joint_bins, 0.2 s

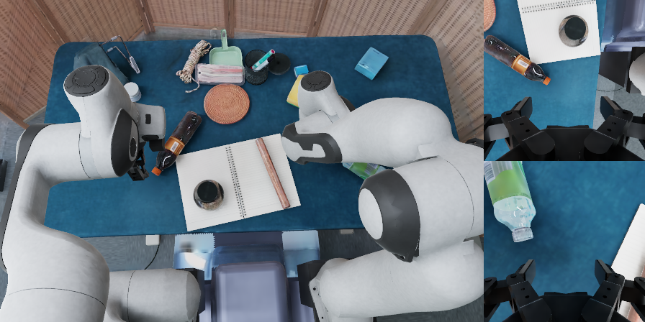R joints 6 5 2 -148 -15 142 123, 396 -216 90, -14 -18 -97, -55 83 -7, 73. L joints 0 -41 1 -155 0 111 45, 318 253 309, -4 -2 -100, -100 -2 4, 85. Camera 19 35 1126, 32 -2 -95, -6 -100 0

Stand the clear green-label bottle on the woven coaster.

124 127 124 129 120 122 117 220 128 128 128 128 128 128 128 255
